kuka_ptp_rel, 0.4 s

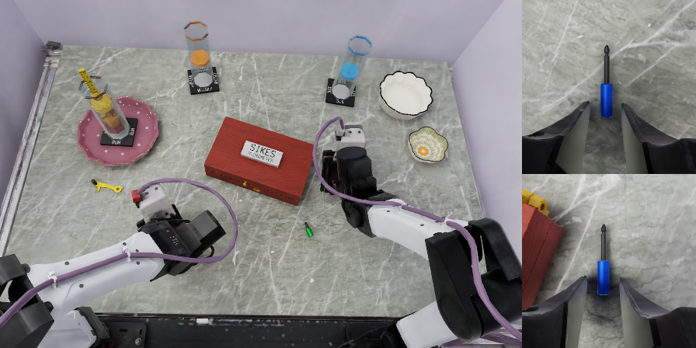R joints 20 98 40 17 12 10, 382 -197 19, 76 6 -64, 8 -100 0, 32. L joints -49 86 40 -38 -39 -80, 213 179 19, 53 35 -77, 54 -84 -1, 32. Camera 11 12 851, 40 -4 -92, 1 -100 5

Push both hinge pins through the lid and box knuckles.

R: PTP_REL {A1 -0.13, A2 0.10, A3 -0.15, A4 0.32, A5 -0.08, A6 -0.14}
R: GRIP(0.0)
L: PTP_REL {A1 -0.11, A2 -0.62, A3 -0.47, A4 0.41, A5 -0.11, A6 -0.12}
L: GRIP(0.0)
